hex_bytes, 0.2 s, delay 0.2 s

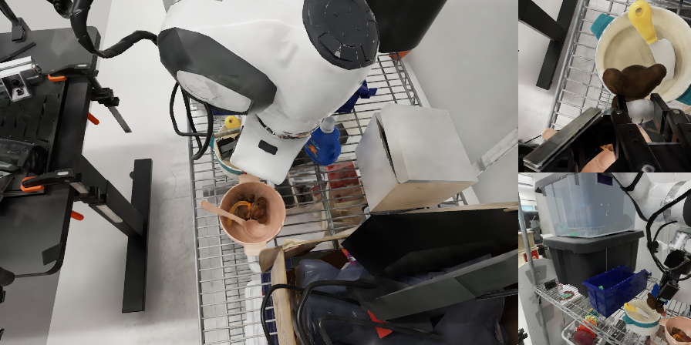R -16 493 289, -23 94 24, 90 11 42, 29. Camera 611, 0 89 45, 100 0 0

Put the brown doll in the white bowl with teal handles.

82C82482D7D5850824FF1
